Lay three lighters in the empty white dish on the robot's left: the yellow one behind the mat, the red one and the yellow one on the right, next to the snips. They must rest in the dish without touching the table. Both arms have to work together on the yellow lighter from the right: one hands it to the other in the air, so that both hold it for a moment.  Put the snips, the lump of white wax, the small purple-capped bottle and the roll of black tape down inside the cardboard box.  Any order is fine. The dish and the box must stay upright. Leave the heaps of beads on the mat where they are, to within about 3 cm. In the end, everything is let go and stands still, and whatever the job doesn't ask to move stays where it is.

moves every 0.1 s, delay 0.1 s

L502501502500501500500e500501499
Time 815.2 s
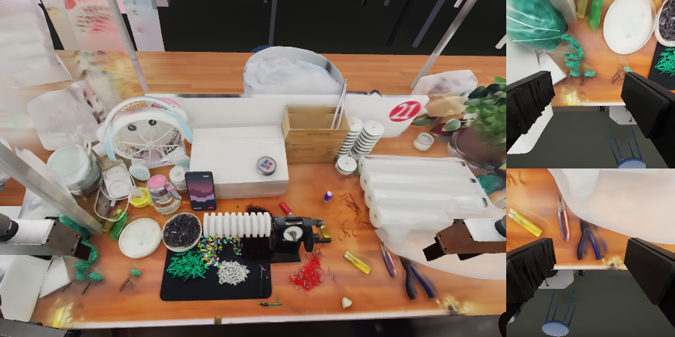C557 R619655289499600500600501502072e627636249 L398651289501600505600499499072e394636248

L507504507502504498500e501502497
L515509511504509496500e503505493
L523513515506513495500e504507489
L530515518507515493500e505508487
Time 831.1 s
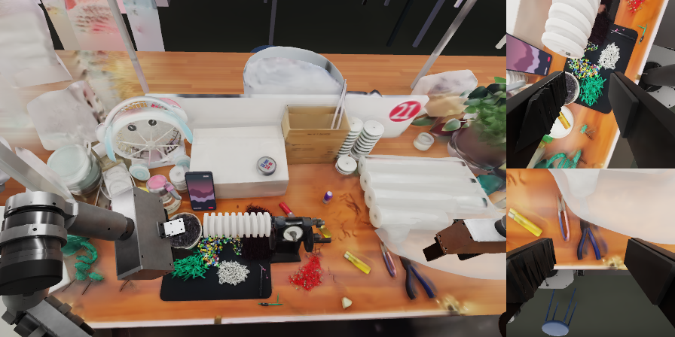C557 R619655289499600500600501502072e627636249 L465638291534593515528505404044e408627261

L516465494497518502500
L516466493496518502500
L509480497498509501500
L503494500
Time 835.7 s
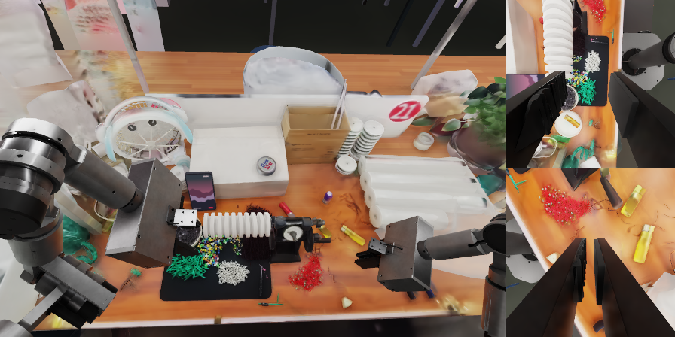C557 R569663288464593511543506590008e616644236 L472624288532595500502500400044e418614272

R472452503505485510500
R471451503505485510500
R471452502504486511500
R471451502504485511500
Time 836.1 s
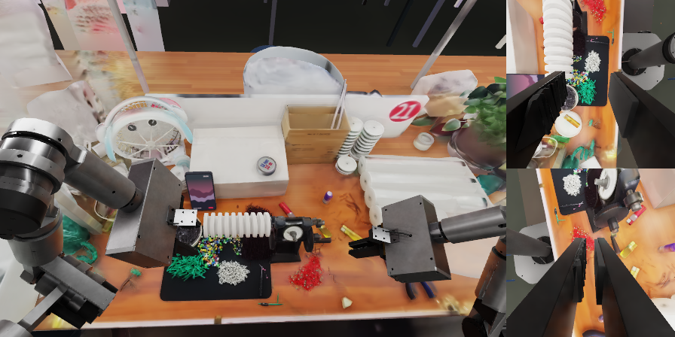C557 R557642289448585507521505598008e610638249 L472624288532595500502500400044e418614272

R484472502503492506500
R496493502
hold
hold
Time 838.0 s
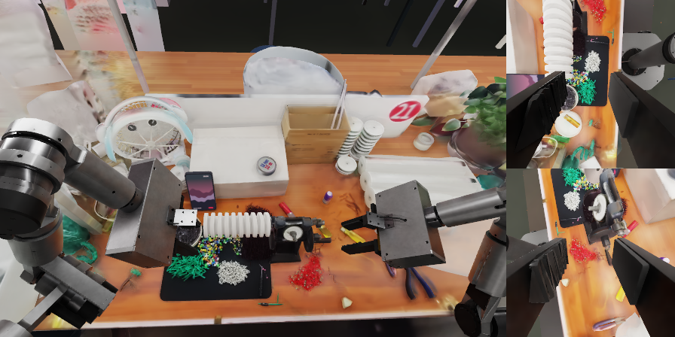C557 R556642296449585509527506596046e609636252 L472624288532595500502500400044e418614272

R572590528494530476500e533514470
R572576515496523478500e528510473
R550547505498513485500e518506482
R519517500499505494500e507502493
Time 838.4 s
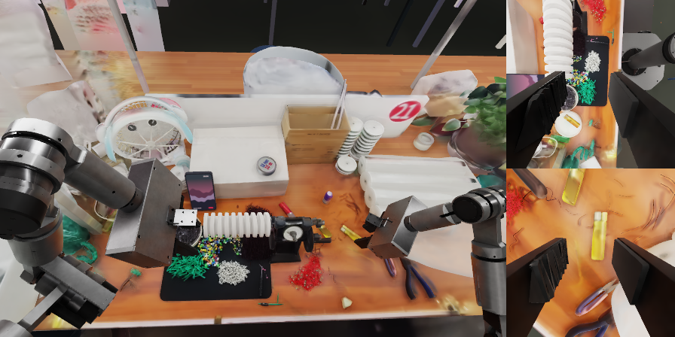C557 R585678307486598517564496577046e621641242 L472624288532595500502500400044e418614272

R503502499
hold
hold
hold
R499506501500500500490
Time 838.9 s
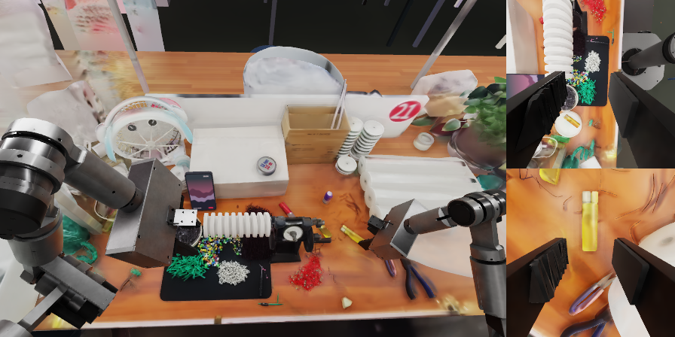C557 R586679307487598517565495576046e622642240 L472624288532595500502500400044e418614272

R498512502500500500490
R499514502
R499514501500501500500
R498513501
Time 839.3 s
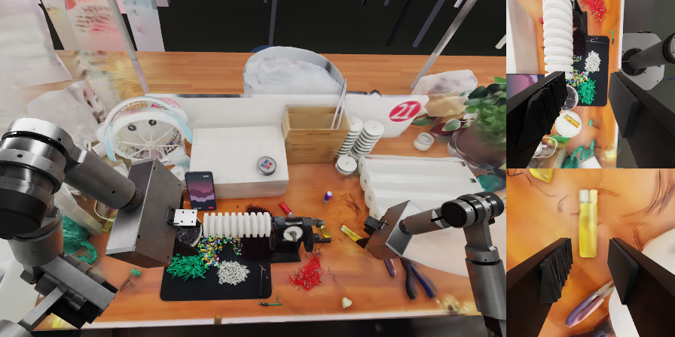C557 R586683308487598518565495576037e622642239 L472624288532595500502500400044e418614272

R498513501499501500500
R498514502
R499508501
R500502499500501500472
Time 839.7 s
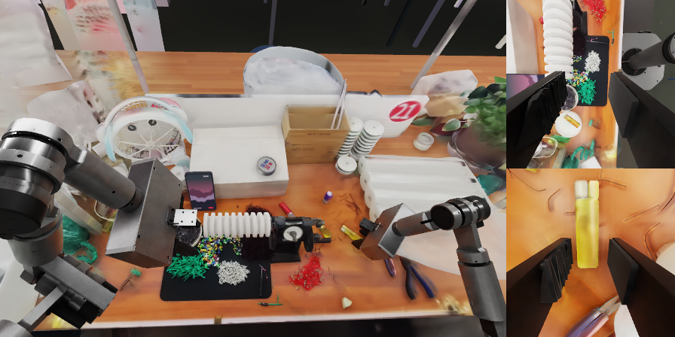C557 R585688309488598517566495575037e621643237 L472624288532595500502500400044e418614272

R500501500500501500472
R500501500500500500490
R500500500500500500490
R500500500500500500490
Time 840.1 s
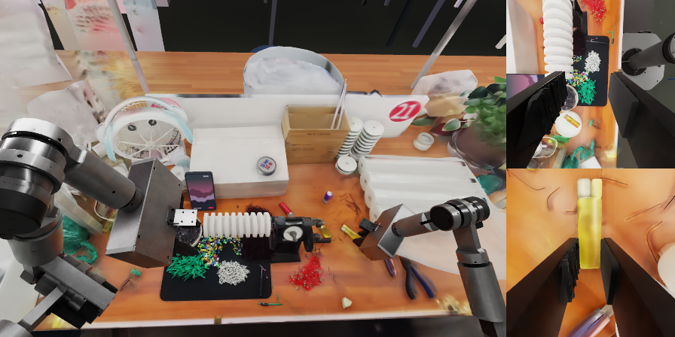C557 R585689309488598517567495574020e621643237 L472624288532595500502500400044e418614272

hold
hold
R500490500
R500480500
R492464500502493505490
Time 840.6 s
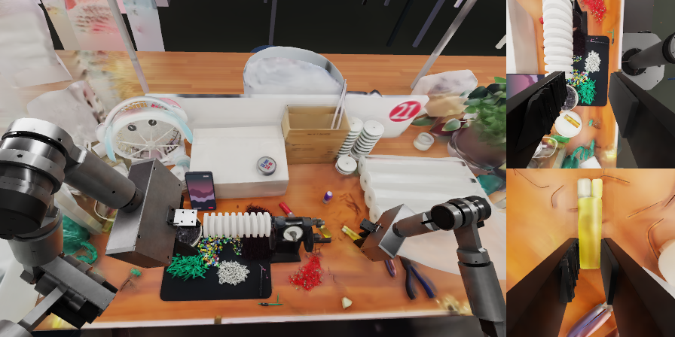C557 R585686308488598516567496574020e621643238 L472624288532595500502500400044e418614272

R485450499504486509490
R485447499505485510490
R484447499505485510490
R484447499504486510490
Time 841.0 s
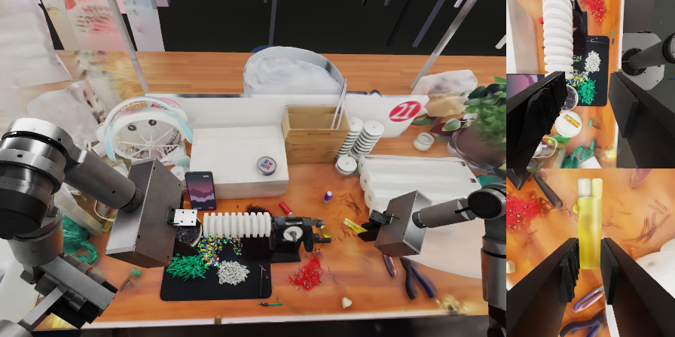C557 R579666307472594517551500586020e622639245 L472624288532595500502500400044e418614272

R484447500504486510490
R484447500505485510490
R484447499505485510490
R492470500503492506490
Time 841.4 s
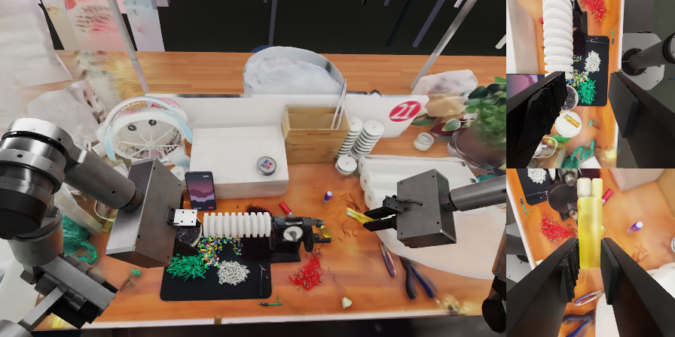C557 R572642306454588514530501595020e620634255 L472624288532595500502500400044e418614272

R498493501
hold
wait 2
R483497496500495503490e491501501
R450492486501485510490e474503500
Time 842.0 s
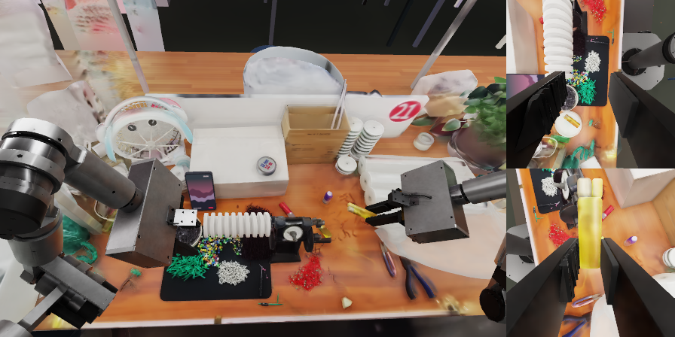C557 R569637306449585513524500597020e618631259 L472624288532595500502500400044e418614272

R444490484501483512490e471503499
R474494491500492506490e486501500
R495498498
hold
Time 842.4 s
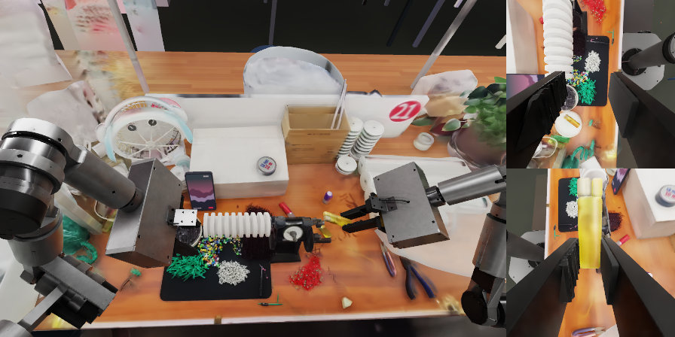C557 R553635301438579504508502600020e610632258 L472624288532595500502500400044e418614272

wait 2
R484501502499500501490e490500500
R442502505498499504490e466499501
R395502501497496507490e441495499
R367502487498494506490e427489494
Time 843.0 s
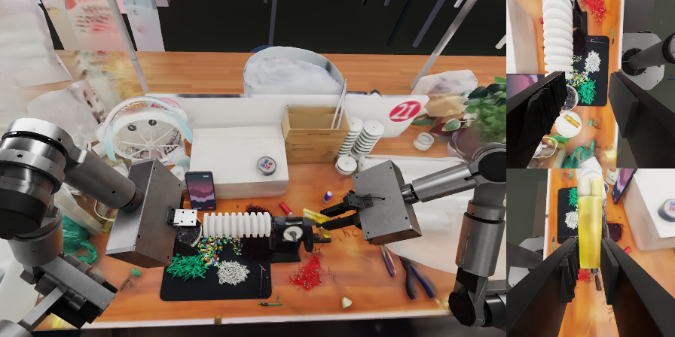C557 R536635302435576502507504600020e601631258 L472624288532595500502500400044e418614272

R365501471501492503490e427485487
R387501462504491500490e439484485
R430500470504494499490e463489488
R474499486e486496495
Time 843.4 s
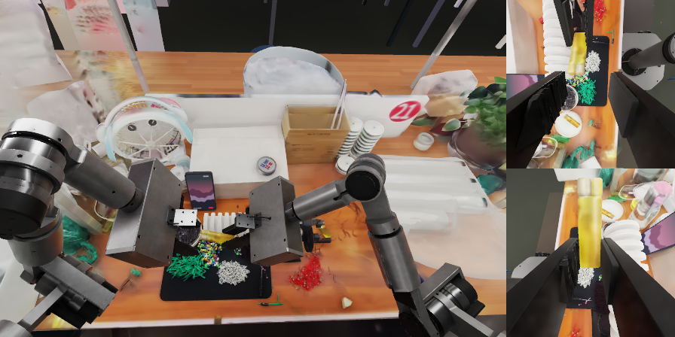C557 R485636291432574497497502600020e574626253 L472624288532595500502500400044e418614272

R496499497
hold
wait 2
R499494500 L500500501500500500494
R497488499499501500490 L500499500500500500494
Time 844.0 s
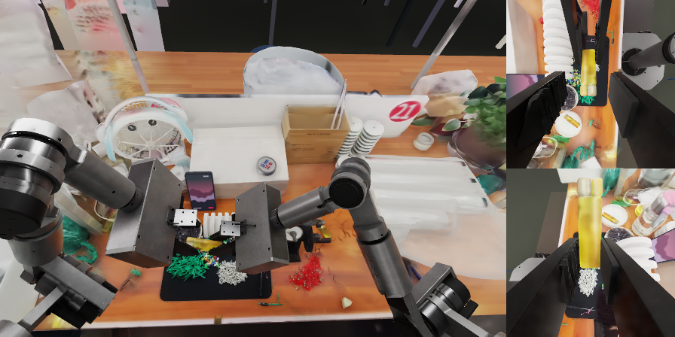C557 R481636288433574496496501600020e571625253 L472624288532595500502500400042e418614272

R497486499
R498489500500501500490e508493516 L500499500
R497489500e510492518 L500498501500500500492e494495504
R498488501 L500497500500500500492e494494505
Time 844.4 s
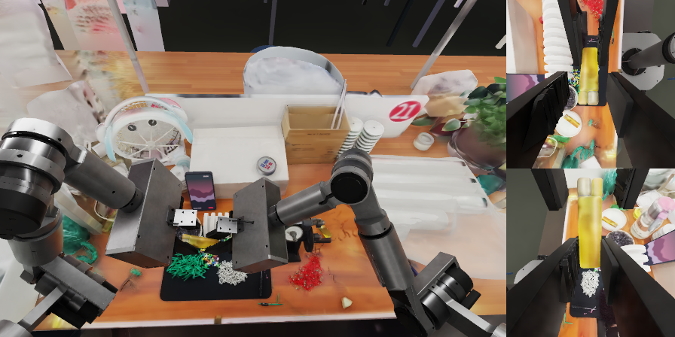C557 R480630288433574497498502600020e571622256 L472623288533594500502499400034e418613272

R499492501 L499498500500500501476
R500498500 L500500500500500500477
L500500500500500500490
L500500500500500500490
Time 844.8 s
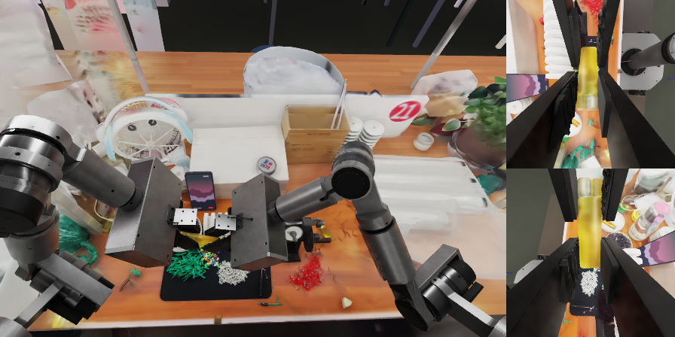C557 R480628288433574497498502600020e572620258 L472623288532595500502499400020e417612273

L500500500500500500490
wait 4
R500500500500500500519
R500500500500500500519
hold
hold
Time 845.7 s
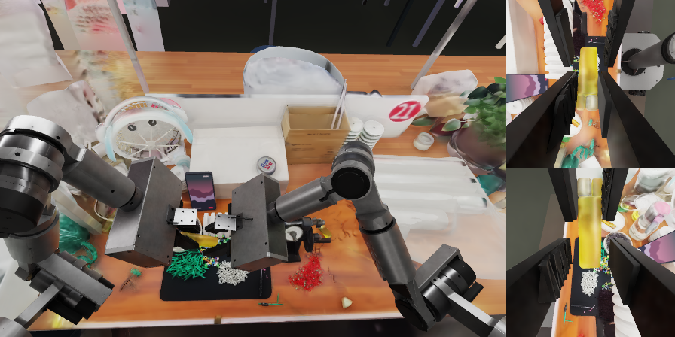C557 R480628288433574497498502600038e572620259 L472623288532595500502499400020e416613273

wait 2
R521487500 L480486500500500492490
R542474500 L460472500500500483490
R528481502e518496515 L470480501500499487490
R509493502e512497511 L486492501500499495490
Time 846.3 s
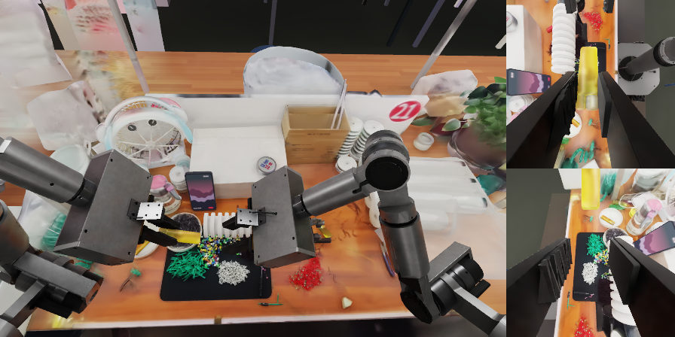C557 R490622288433574497498502600038e575620261 L463616288545589500502499400020e409614273

R506498501 L492495501500500497490
R505497501 L493495501500500497490
R504497500 L493496500500500497490
R503498500 L494496500
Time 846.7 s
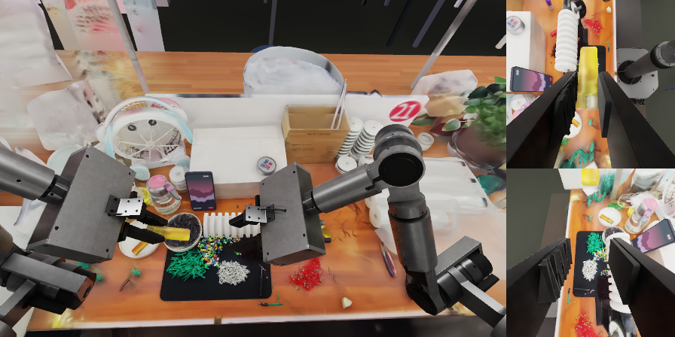C557 R492620288433574497498502600038e578619264 L459613288550586500502499400020e406615273

R503498500 L495496500500500498490
R503498500e507498506 L495497500e490500499
R503498501e507497506 L496497500500500498490e490500499
R504499501 L496498500
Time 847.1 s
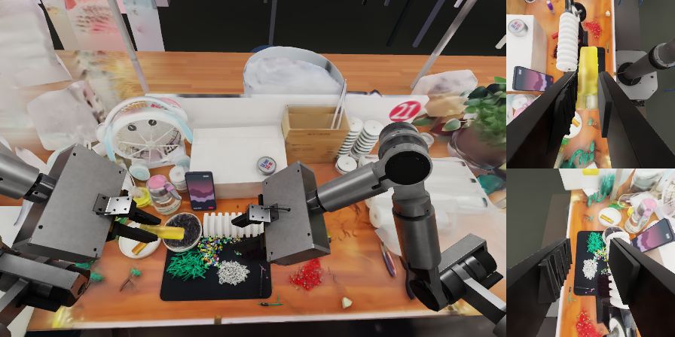C557 R494619288433574497498502600038e580619265 L456612288553585500502499400020e403615272

R502499500 L496498500500500499490
R502499500 L497498500500500498490
R502499500 L497498500
L497498500
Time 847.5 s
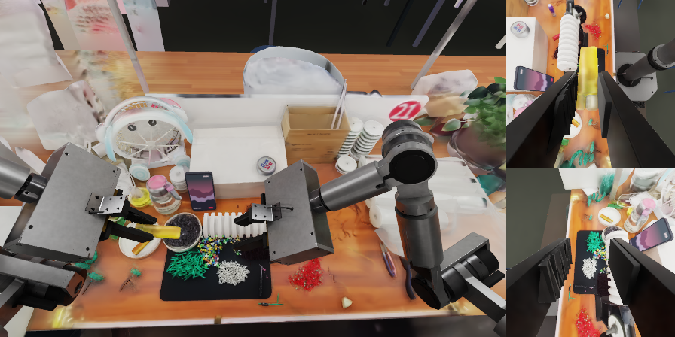C557 R495619289433574497498502600038e581619266 L455611288555584500502499400020e401615272

R501499500 L498498500
R502499500 L498499500500500499490
L498499500
R501499500 L498498500500500499490
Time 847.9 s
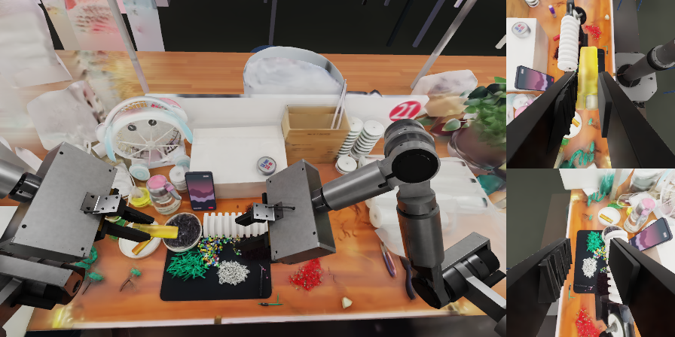C557 R495618289433574497498502600038e581619266 L454610288556583500502499400020e401615272

R501499500 L498498501
R501499500 L498499501
R502500500e505498504 L498499500500500499490e492500499
R502500500e505498504 L498499500e491501498
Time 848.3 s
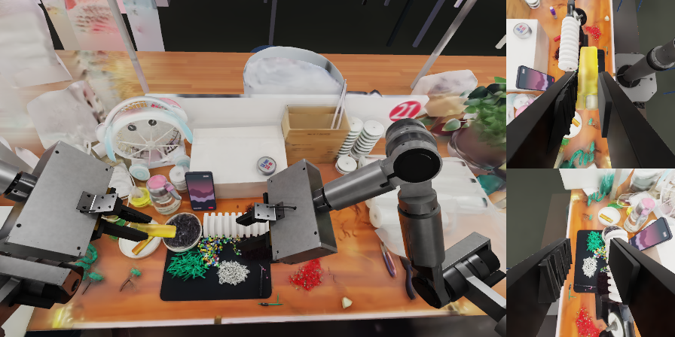C557 R496618288433574497498502600038e581619266 L453610288557582500502499400020e400615272

R502500501 L497499500500500499490
R501499500 L498499500
L498499500
R501499500
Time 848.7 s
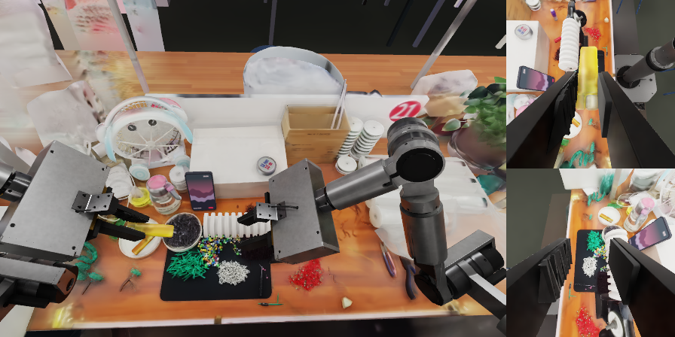C557 R496618289433574497498502600038e582618267 L452609288558582500502499400020e398615272

hold
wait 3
L501503502499498498490e498504496
L504511508497493496490e495514489
L506524516494487494490e491524478
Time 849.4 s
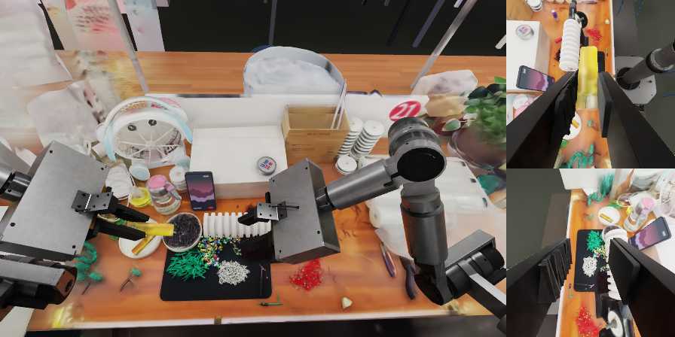C557 R496618289433574497498502600038e582618267 L453610289559580501505498400020e396617269

L504537524492482492490e487533467
L494550531492477493490e484538456
L482563535494473496490e482538447
L467573534496472499490e481535440
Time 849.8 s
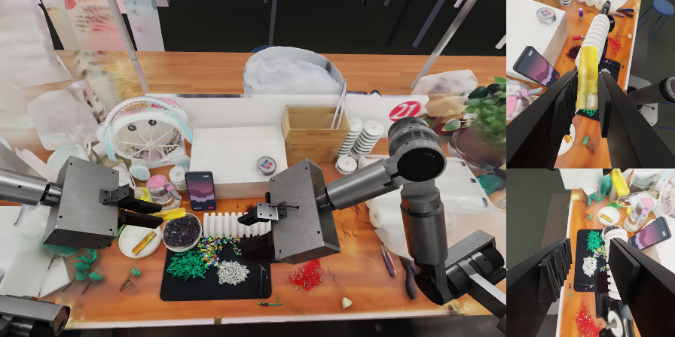C557 R496618289433574497498502600038e583618267 L452627302566574515535487407020e391630254

L452578527498472504490e481530436
L441577518500474508490e483522435
L436570507501479510490e485515439
L440559498501484511490e488509447
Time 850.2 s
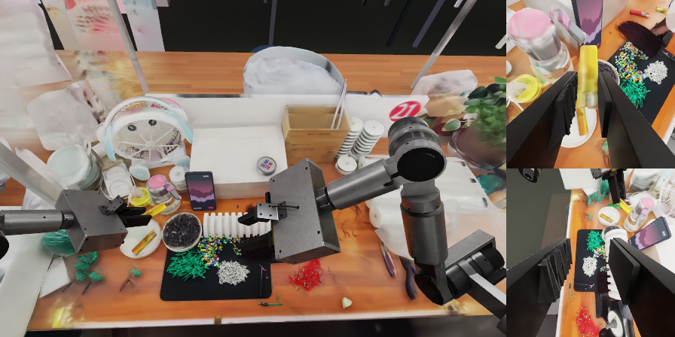C557 R496618289433574497498502600038e583618267 L431659314550577539569491428020e384642228

L452543493501489509490e492504459
L471525493501494506490e495502475
L490509496500498502490e498500490
L499502499
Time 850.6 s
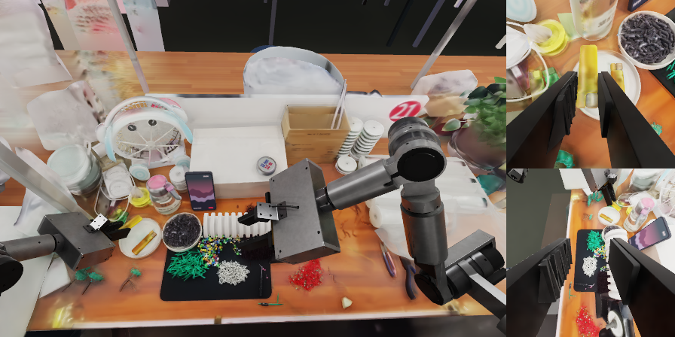C557 R496618289433574497498502600038e583618267 L413674312535581547580501439020e381644213

hold
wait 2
L500506500
L500512501
L500514500
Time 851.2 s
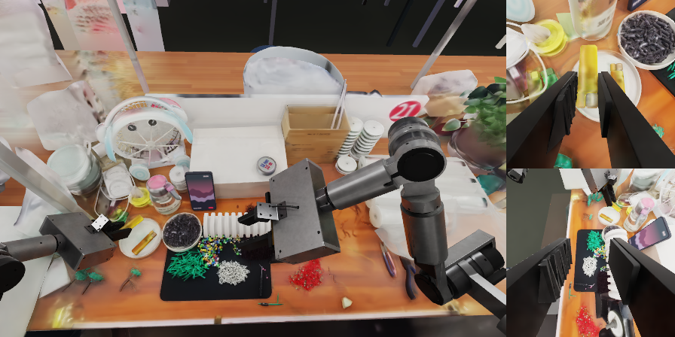C557 R496618289433574497498502600038e583618267 L414676312535581547579501439020e381644212

L500514500
L500514500
L500512500
L500506499500499501514
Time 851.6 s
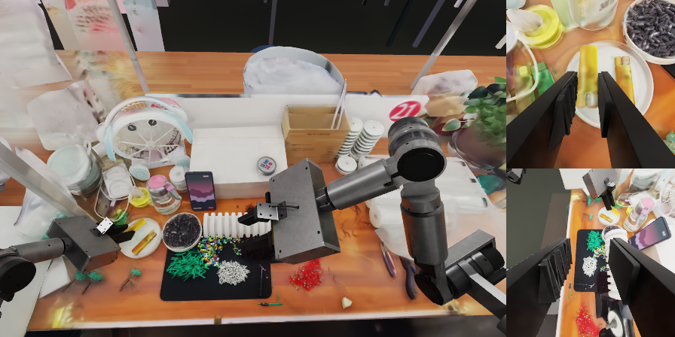C557 R496618289433574497498502600038e583618267 L414682313535581547579501439020e383645210

L500501499500499501510
hold
hold
hold
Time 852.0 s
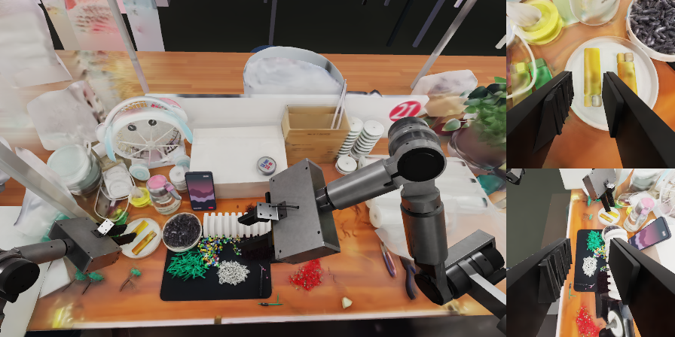C557 R496618289433574497498502600038e583618267 L413683312534581547580501440030e383645210

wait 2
L500490500
L500481500
L517472494499508502514
L533466487498515504514
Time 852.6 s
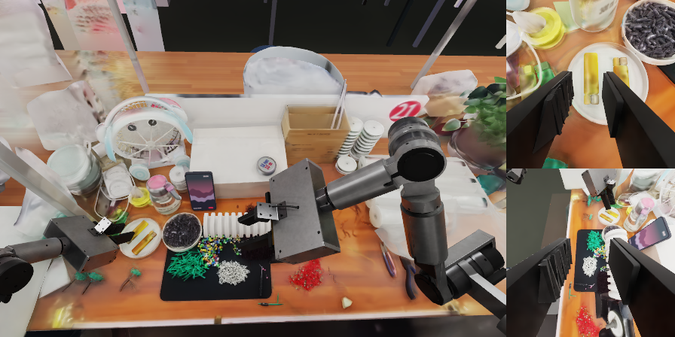C557 R496618289433574497498502600038e583618267 L415678311535582545578501438036e382644213

L538463487499516504500
L539463487498517505500
L539463487498517505500
L539462488499517504500
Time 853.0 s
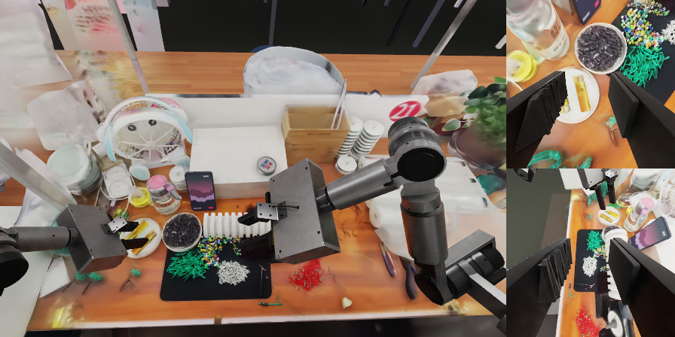C557 R496618289433574497498502600038e583618267 L433660303539587530558503418044e384640231

L539463487499517504500
L539463487498516505500
L540462488498516505500
L540462487499517504500
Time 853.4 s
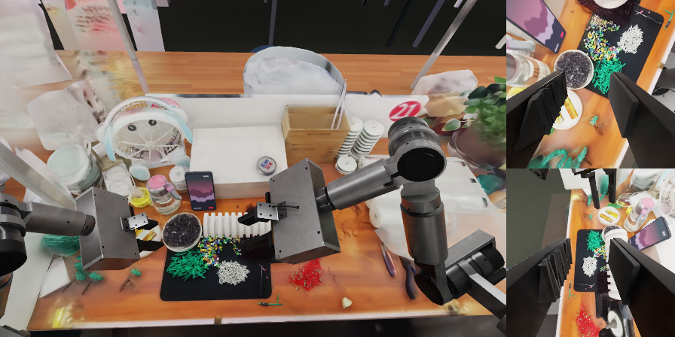C557 R496618289433574497498502600038e583618267 L447647298538591518538503408044e391633249

L540462487499517504500
L539463486498517504500
L540463486498517504500
L540463486498517505500
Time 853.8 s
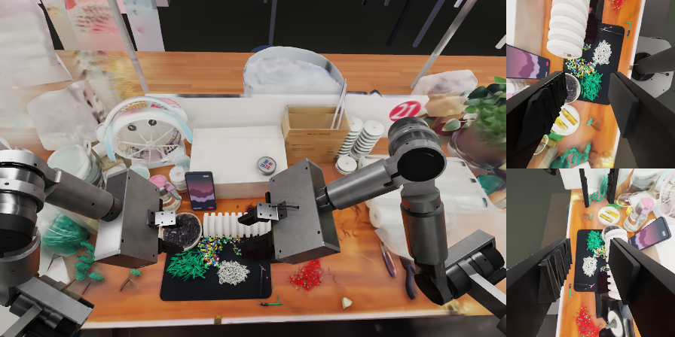C557 R496618289433574497498502600038e583618267 L464631292535594505513501401044e407621267

L523478492499509502500
L506494499
hold
hold
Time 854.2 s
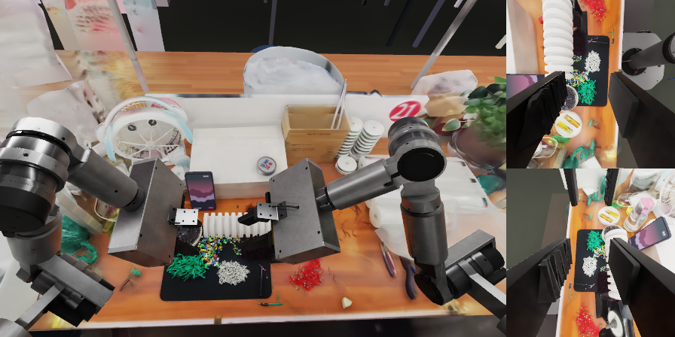C557 R496618289433574497498502600038e583618268 L472624289532595500502499400044e417613273

hold
R506507514497506497500e503497504
R524522548491520491500e513491513
R548536580485534485500e523484521
R568540590483542483500e528480523
R572534577486539485500e527482520
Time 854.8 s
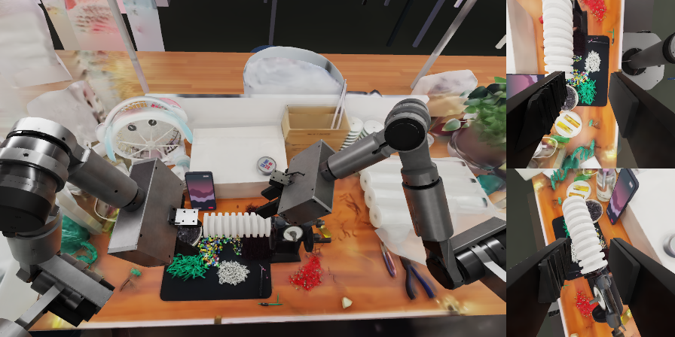C557 R511629313447585507537516591038e589614273 L472624289532595500502499400044e417613273

R552521547492525491500e518488512
R520506517497509497500e507496504
R503500503
hold
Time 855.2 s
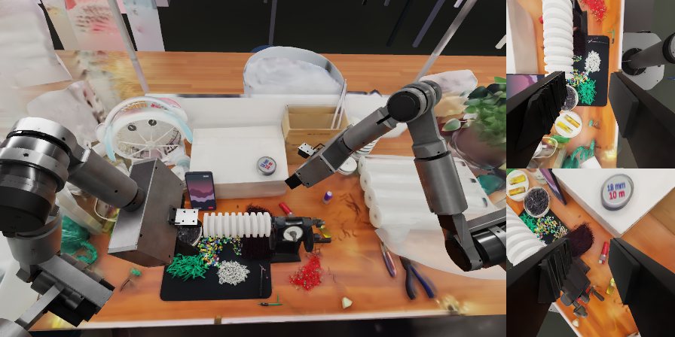C557 R528637331461591512565518573038e595609278 L472624289532595500502499400044e417613273

hold
hold
R500509500498504499500e498502498
R502533500491513496500e494505496
R506560498485522491500e490508493
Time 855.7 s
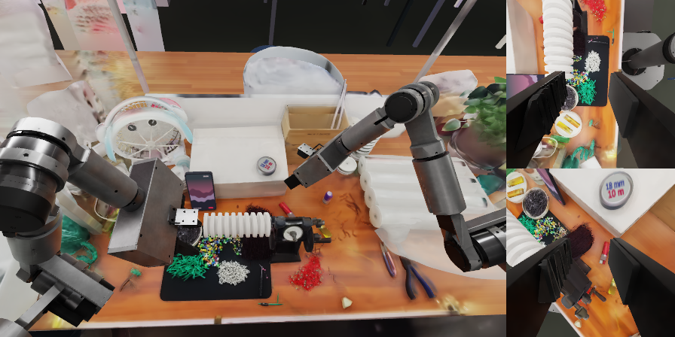C557 R528640331463592511570520568038e594610278 L472624289532595500502499400044e417613273

R512576493483527487500e487510491
R517577487485528485500e487510490
R518565484489523486500e489509491
R513541488493513491500e493506494
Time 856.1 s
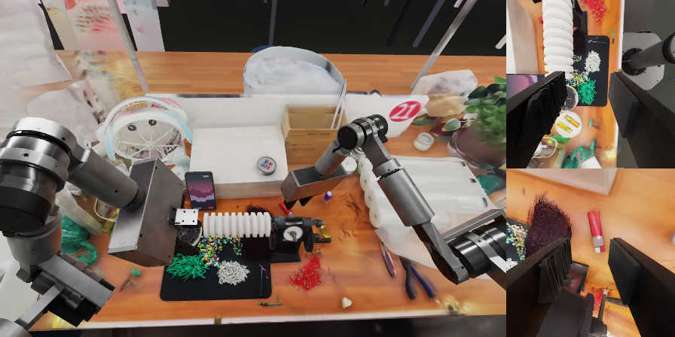C557 R535671328484599501594515530038e590613274 L472624289532595500502499400044e417613273

R505515495497505497500e498502498
R500502499
hold
hold
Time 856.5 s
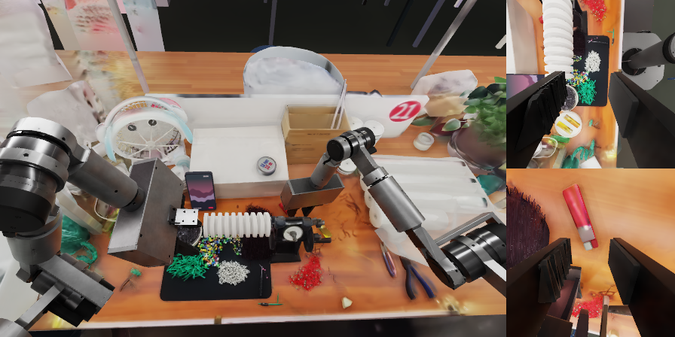C557 R537679326490599497597511522038e588614273 L472624289532595500502499400044e417613273

hold
R500506500500500499508
R499512500501500498509
R498513499
R498513499500500498500
R499514499
